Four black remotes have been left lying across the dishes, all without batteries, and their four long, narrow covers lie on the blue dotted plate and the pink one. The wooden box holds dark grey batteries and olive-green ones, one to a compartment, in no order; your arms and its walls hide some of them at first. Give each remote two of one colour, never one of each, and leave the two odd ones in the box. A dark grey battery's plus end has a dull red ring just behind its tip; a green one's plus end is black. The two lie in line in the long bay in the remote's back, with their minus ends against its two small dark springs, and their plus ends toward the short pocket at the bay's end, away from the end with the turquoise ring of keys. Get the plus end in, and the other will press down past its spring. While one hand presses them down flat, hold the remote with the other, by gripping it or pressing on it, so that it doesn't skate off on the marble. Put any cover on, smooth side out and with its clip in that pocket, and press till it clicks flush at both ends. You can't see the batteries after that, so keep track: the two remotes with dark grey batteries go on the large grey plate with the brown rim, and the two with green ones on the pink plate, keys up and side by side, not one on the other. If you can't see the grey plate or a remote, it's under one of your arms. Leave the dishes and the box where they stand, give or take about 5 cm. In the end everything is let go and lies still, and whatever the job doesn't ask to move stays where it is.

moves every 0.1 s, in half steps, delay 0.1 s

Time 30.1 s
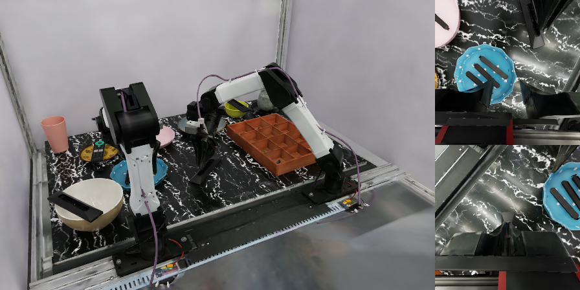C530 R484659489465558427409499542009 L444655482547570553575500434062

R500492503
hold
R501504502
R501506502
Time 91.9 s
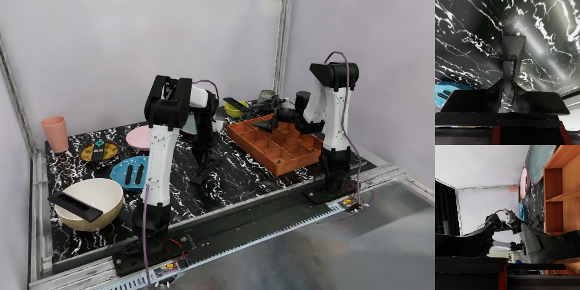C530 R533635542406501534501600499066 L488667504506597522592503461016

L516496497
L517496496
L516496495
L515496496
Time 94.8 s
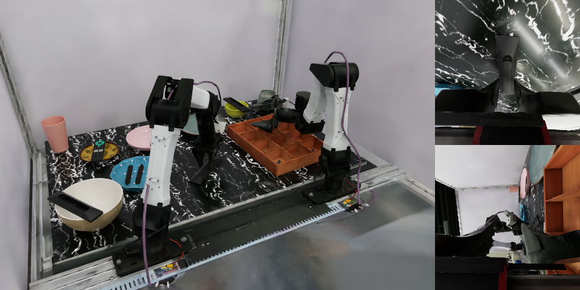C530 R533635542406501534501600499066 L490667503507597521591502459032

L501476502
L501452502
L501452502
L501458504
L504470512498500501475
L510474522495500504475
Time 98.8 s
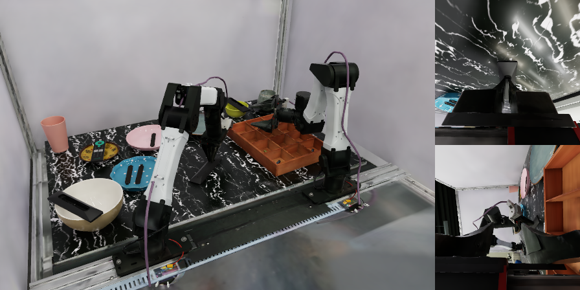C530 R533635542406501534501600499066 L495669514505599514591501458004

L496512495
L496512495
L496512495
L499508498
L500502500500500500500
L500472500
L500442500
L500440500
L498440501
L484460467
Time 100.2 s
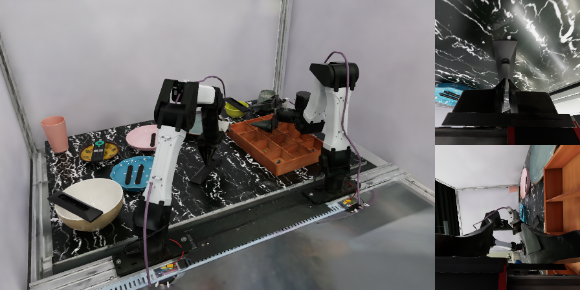C530 R533635542406501534501600499066 L491665502503600509591501458004

L465462451516498497500
L476476473513500497500
L486488501512500498500
L491502518510500500500
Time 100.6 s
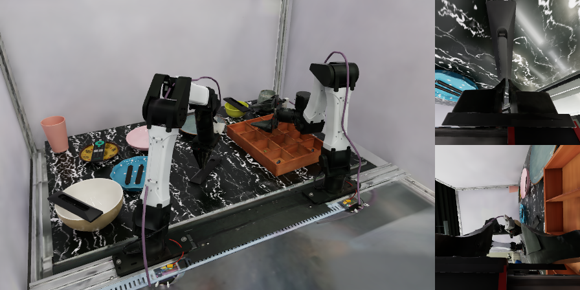C530 R533635542406501534501600499066 L488663493505599512591501458004

L490512516507500499500
L490518510
L489520509
L489516509
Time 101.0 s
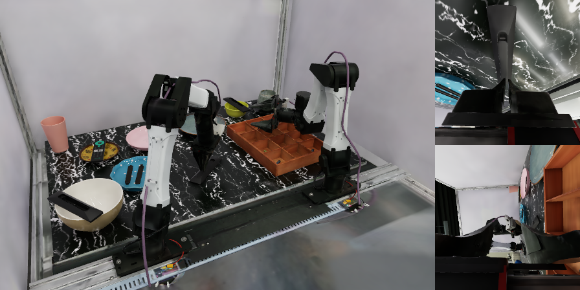C530 R533635542406501534501600499066 L488666494506599515591501458004

L488512510
L489512509
L488512507
L483530495494500505500
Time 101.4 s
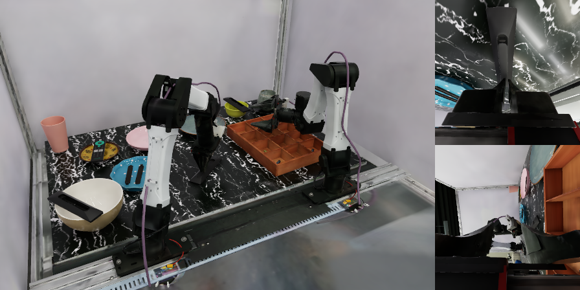C530 R533635542406501534501600499066 L489667495506598516591501458004

L481546482485500507500
L475566469478500510500
L472582456470500511500
L471584454469500512500
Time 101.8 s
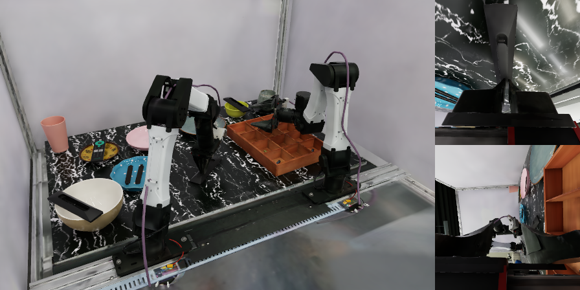C530 R533635542406501534501600499066 L488669494506599515591501458004

L470592450466500512500
L467602444463500515500
L467602444463500515500
L467600444464500513500
L475564466478500510500
L481532487489500506500
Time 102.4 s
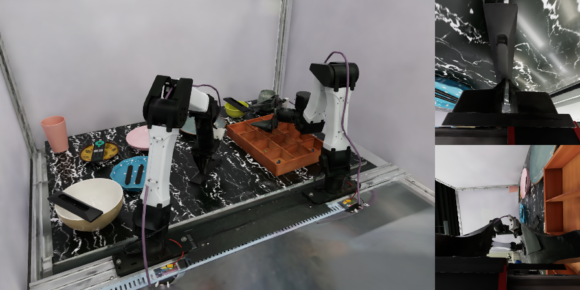C530 R533635542406501534501600499066 L488668494505599514591501458004

L484522493493500503500
L486510499497500503500
L486512499
L486512499
L486512499
L486512499
L486512499
L486512499
L486512499
L486512499
L486512499
L486512499
L486512499
L486512499
L486512499
L492508499498500501500
L500504500
L500490503
L500476503
L496460508
L496444508
L501440527503498500540
L505446535504498499540
L504458533503498500540
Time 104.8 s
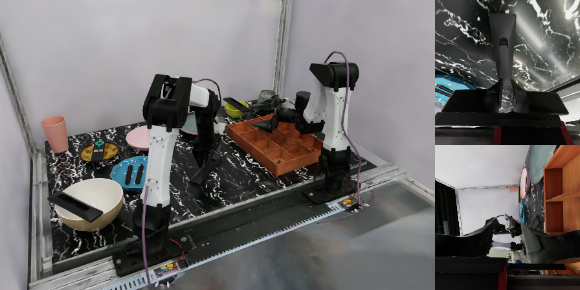C530 R533635542406501534501600499066 L490662498506598517591501458043

L501478530500498500520
L500496523497498503515
L498504520497498503505
L501502520
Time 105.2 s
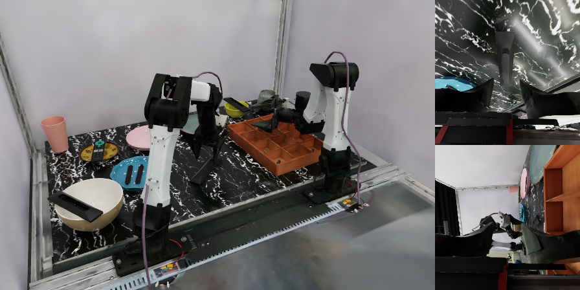C530 R533635542406501534501600499066 L491660502507598519591502458062

L499496521
L500492526501498502500
L499494524
L498496520500498500500
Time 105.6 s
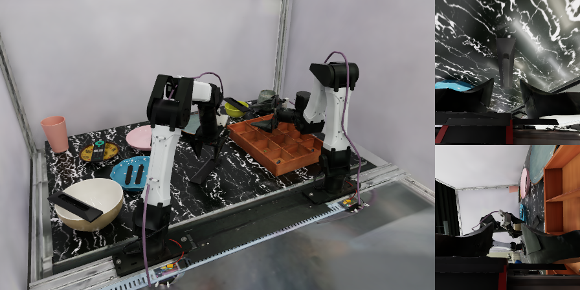C530 R533635542406501534501600499066 L492661505507598520591502458062

L497496515
L495494509
L496494508
L496492508
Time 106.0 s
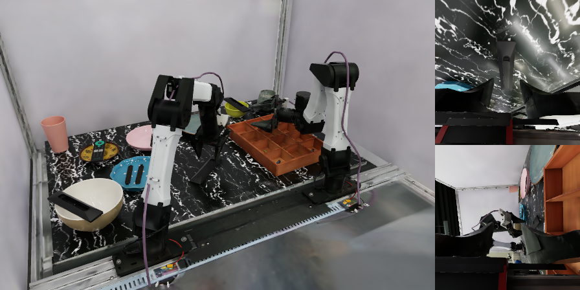C530 R533635542406501534501600499066 L492661506507598520591502458062

L496492508
L496492508
L497494505
L496498501
L495502497
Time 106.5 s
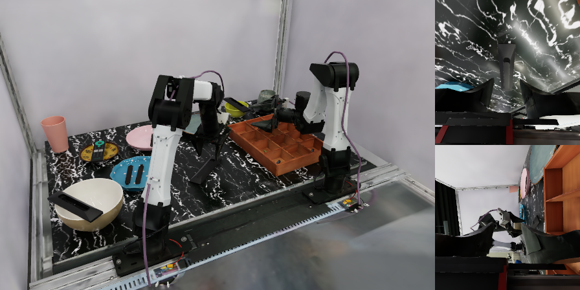C530 R533635542406501534501600499066 L493660507508597521591502458062

L495502497
L496500498
hold
hold
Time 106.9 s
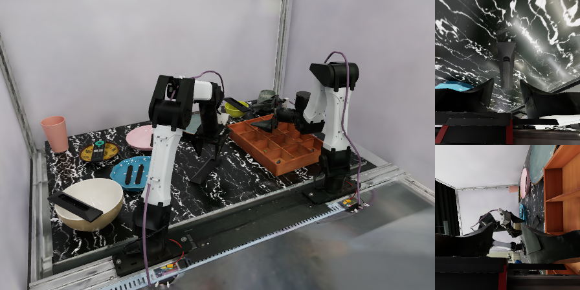C530 R533635542406501534501600499066 L493660506507598519591502458062

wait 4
L500520503
L498538501
L498544501
L499554498
L500550503
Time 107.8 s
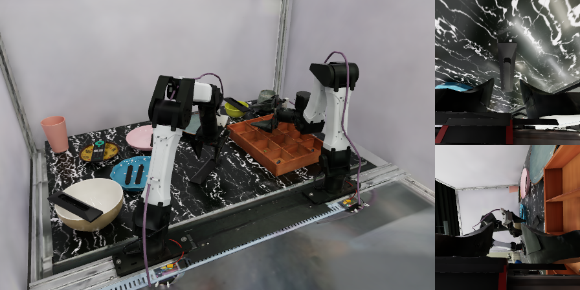C530 R533635542406501534501600499066 L492664506507598519591502458062

L501544504
L501542504
L500538503
L500536500
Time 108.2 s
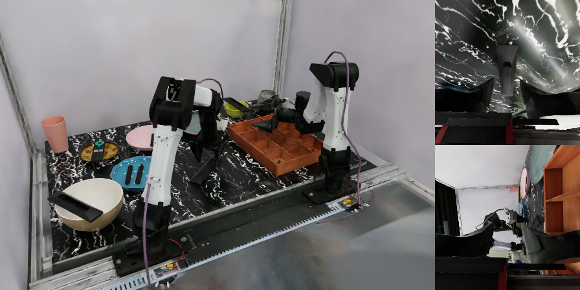C530 R533635542406501534501600499066 L492668507507598520591502458062

L499536498
L499536498
L497534497
L498532494
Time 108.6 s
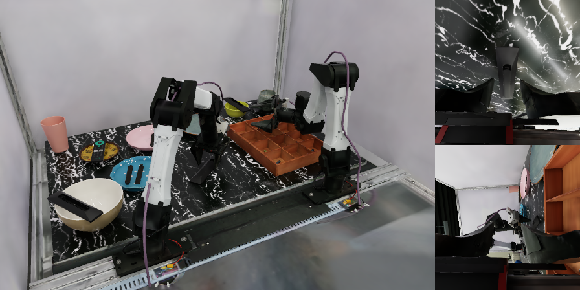C530 R533635542406501534501600499066 L492670507507598520591502458062

L498526494
L499522496
L499518498
L499518496
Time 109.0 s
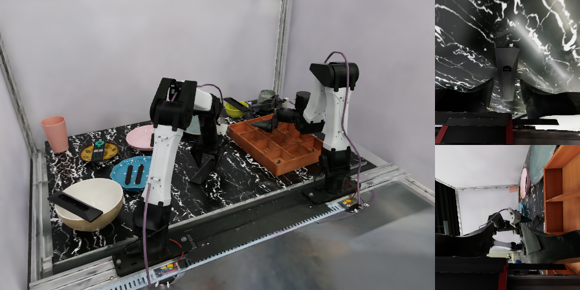C530 R533635542406501534501600499066 L492671506507598520591502459062

L499518496
L499516496
L499510498
L500506500
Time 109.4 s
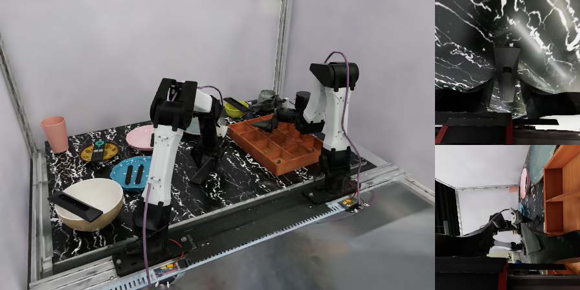C530 R533635542406501534501600499066 L492673506507598520591502459062

L500506500
L500506500
L500506500
L500506500
L500506500
L500506500
L500506500
L500506500
L500506500
L500504500
L500502500
L500502500498500501466
L500502500498500501466
L500502497498500501476
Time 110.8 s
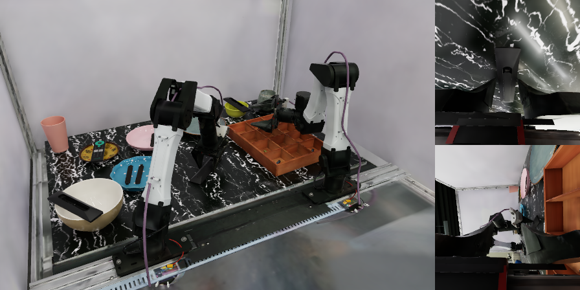C530 R533635542406501534501600499066 L492673506507598520591502459044

L500502497498500501485
L500502497498500501485
L500502497498500501485
L502488499
L501474502
L503446503
L504416505
L503394503
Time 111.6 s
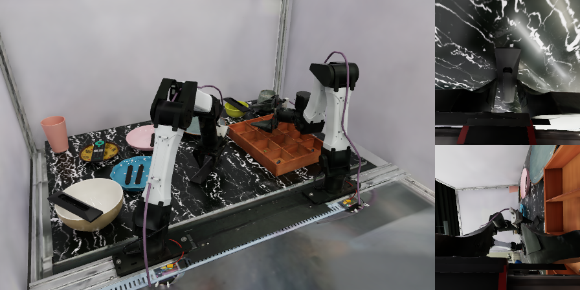C530 R533635542406501534501600499066 L492671506507598519591502459044

L502384499
L496392495500496490490
L493398495501492479490
L491406502502486465490
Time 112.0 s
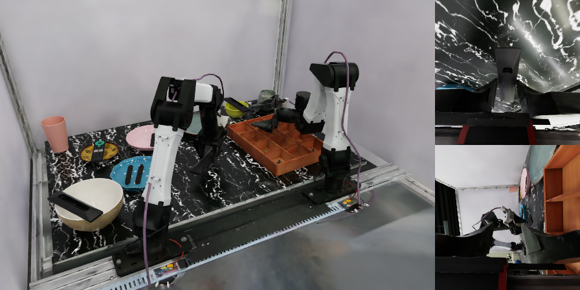C530 R533635542406501534501600499066 L491662508509598517592498460044

L493410508506482454490
L502408512508480447490
L513406513512478442490
L519412513512480439490
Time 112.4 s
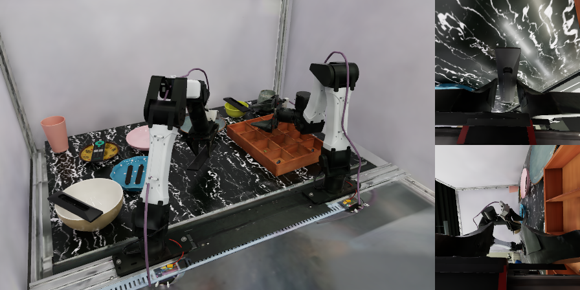C530 R533635542406501534501600499066 L488659509523596517594483470044

L523416515511480437490
L524416520514480437490
L523414522515480436490
L523408522517480435490
